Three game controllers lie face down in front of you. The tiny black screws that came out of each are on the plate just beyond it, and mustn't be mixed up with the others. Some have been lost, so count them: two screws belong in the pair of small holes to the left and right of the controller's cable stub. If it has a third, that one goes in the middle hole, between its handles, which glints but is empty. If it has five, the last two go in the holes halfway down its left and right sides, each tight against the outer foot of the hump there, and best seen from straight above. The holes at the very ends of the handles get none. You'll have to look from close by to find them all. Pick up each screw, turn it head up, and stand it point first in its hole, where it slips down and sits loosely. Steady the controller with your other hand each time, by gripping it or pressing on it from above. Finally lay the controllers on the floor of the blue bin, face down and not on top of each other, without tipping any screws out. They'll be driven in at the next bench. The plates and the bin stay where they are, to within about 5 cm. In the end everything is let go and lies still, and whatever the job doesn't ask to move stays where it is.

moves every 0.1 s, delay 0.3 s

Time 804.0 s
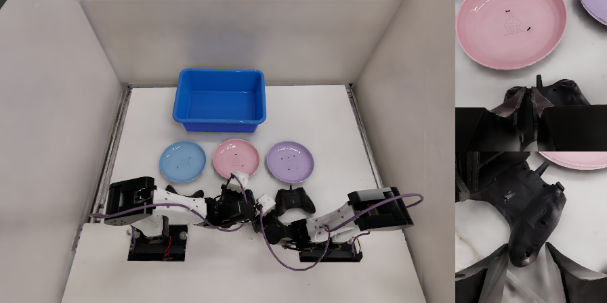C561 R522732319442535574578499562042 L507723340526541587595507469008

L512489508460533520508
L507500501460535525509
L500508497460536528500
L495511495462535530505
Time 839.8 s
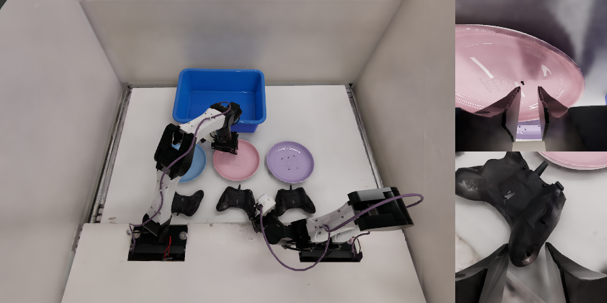C561 R522732320442535574579499562042 L506736384505600500521499598023

L496508496
L496508496
L496508496
L497507497
L498504498
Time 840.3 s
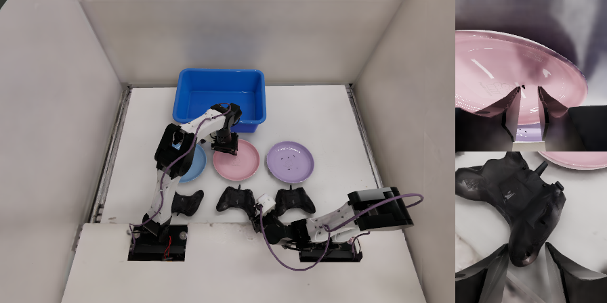C561 R522732320442535574579499562042 L506737383505600499521500598023

hold
hold
L499501499
L499501499
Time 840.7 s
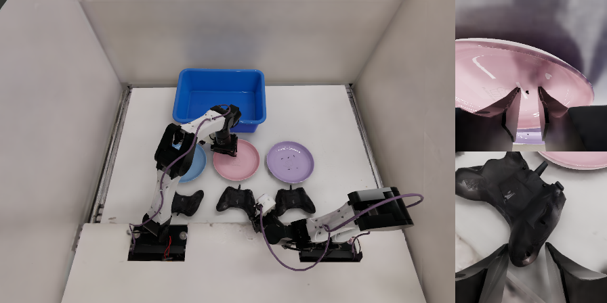C561 R522732320442535574579499562042 L505739382505600498521501598023

L499501498
L499501499
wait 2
L499501499500500501495
L499501499500500501495
L499501499500500501495
L499501498500500501495
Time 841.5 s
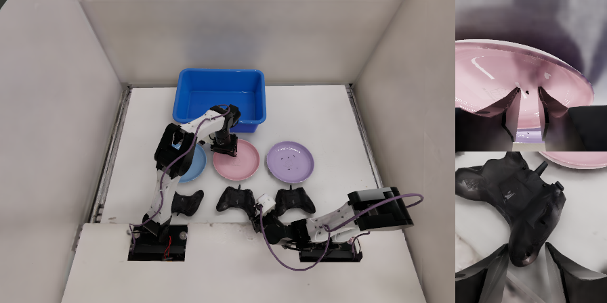C561 R522732320442535574579499562042 L505739382506600498522501598023

L499501498500500501495
L499501498499500501495
L499501497499500501495
L498501497499500501495
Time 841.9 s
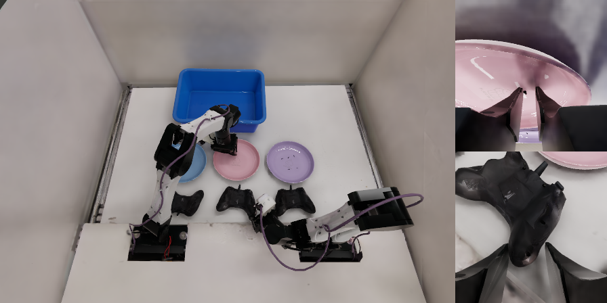C561 R522732320442535574579499562042 L505739383506600499522500598016

L498501496498500501495
L497501496498500502495
L498501495498500502495
L497501494497500502495
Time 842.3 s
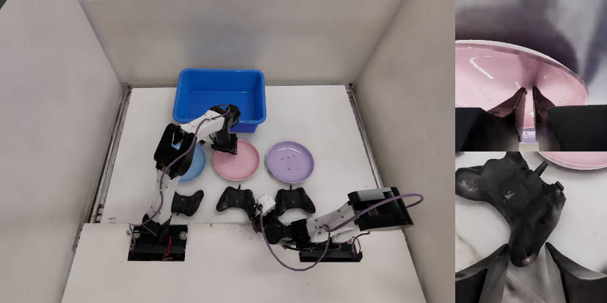C561 R522732320442535574579499562042 L505739384506600500522499598010

L496501495497500502500
L496501496497500502500
L497501495
L497501495498500501508
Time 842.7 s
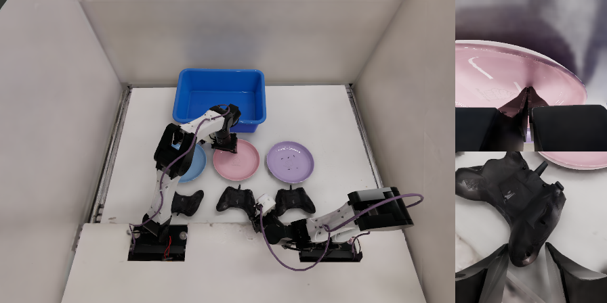C561 R522732320442535574579499562042 L505739384506600501522498598002

L498501496
L498501498
L499501497
L499501498
L499501498
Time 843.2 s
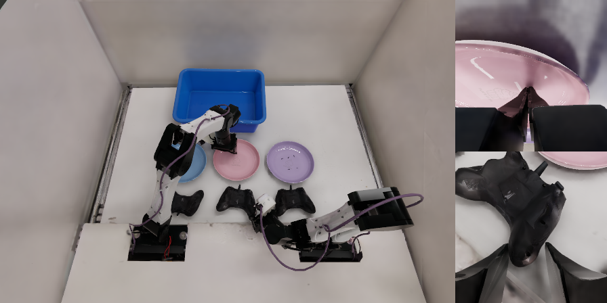C561 R522732320442535574579499562042 L505739383506600499521499598002

L498501498
L499501498
L499501498
L499501498
L499501498
L499501498
L499501498
hold
L499493499
L499486498
L496479493499504503500
L495473491500508505500
L491467481506521511500
L491461476512534514500
L497453471519547515500
L499447466523555515500
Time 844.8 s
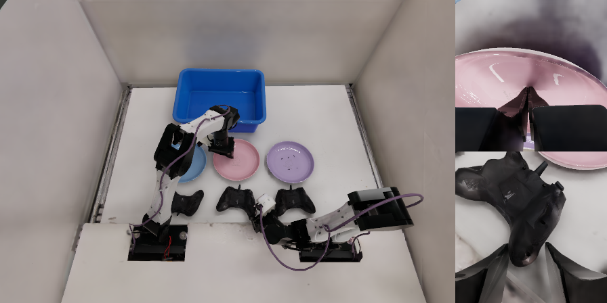C561 R522732320442535574579499562042 L501738378499600491523509597002

L505451478527555512500
L511458492528552508500
L517467508530549504500
L523473518531547501500
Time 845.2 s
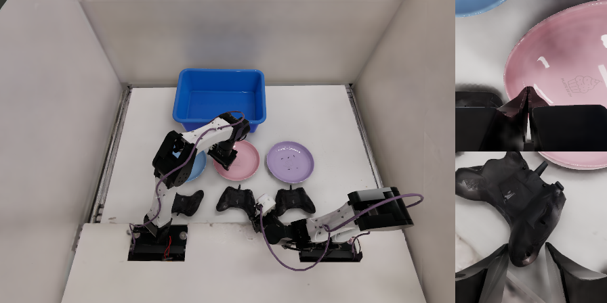C561 R522732320442535574579499562042 L496731360474597500561516577002

L532474525535549496500
L541470529537551492500
L549466528539552486500
L555461526539552482500
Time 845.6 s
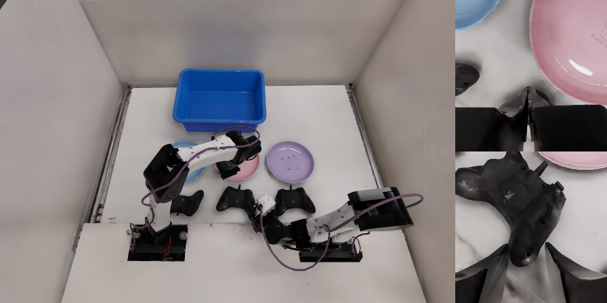C561 R522732320442535574579499562042 L494726351467591524588520544002

L557457523539550477500
L560451520539549474500
L562444512539550470500
L564435505540551467500
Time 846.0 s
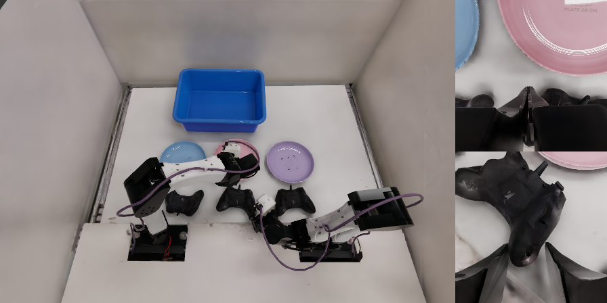C561 R522732320442535574579499562042 L494726348488582555598520491002

L564433486538555462500
L563430469536559459500
L557438462528554460500
L551443460522546461500
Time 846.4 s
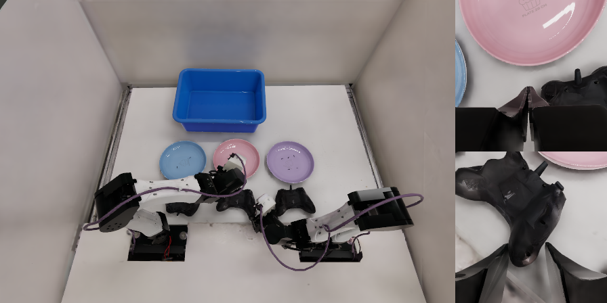C561 R522732320442535574579499562042 L497725346524569568585518451002

L546449474516531466500
L541457482511520471500
L537460492509511474500
L535461498508506475500
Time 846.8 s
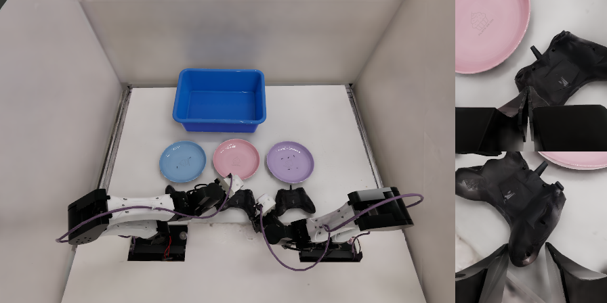C561 R522732320442535574579499562042 L501725336560554559561516422002

L530470498506504479500
L525479497504504484500
R500500500500500500507 L522477499503503485500
L520475501503502486500
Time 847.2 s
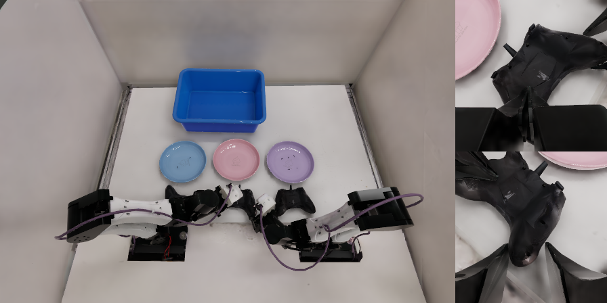C561 R522732320442535574579499562041 L504728329572549550549516414002

L520473501502502486500
L520472501502502485500
L520472501502502485500
L520472501502502486500
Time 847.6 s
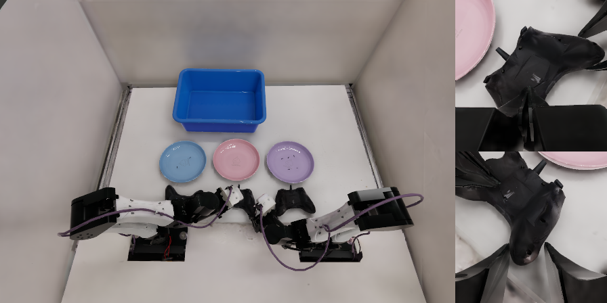C561 R522732320442535574579499562040 L505729329573547549548516414002

L519472502502502486500
L518474502502501487500
L517475502502501488500
L516475502503501488500
